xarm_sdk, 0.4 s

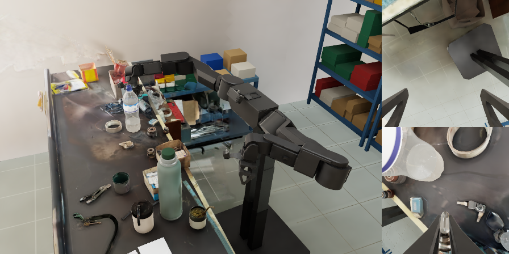R 553 -524 112, 18 48 -86, 47 -81 -35, 12. L 333 295 126, 11 -7 -99, -52 -85 0, 99. Base. Camera 1032 1237 1156, -36 -74 -56, -90 43 0
right.set_servo_cartesian([552.9, -524.1, 112.1, -157.9, -22.0, 21.7])
right.set_gripper_position(101)
left.set_servo_cartesian([333.4, 294.6, 125.9, 179.9, -7.8, -31.4])
left.set_gripper_position(843)
base.move(0.0, 0.0, 0.0)

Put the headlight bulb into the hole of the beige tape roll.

right.set_servo_cartesian([609.8, -509.9, 102.4, -156.2, -21.4, 12.1])
right.set_gripper_position(0)
left.set_servo_cartesian([333.3, 294.5, 125.8, 179.9, -7.8, -31.4])
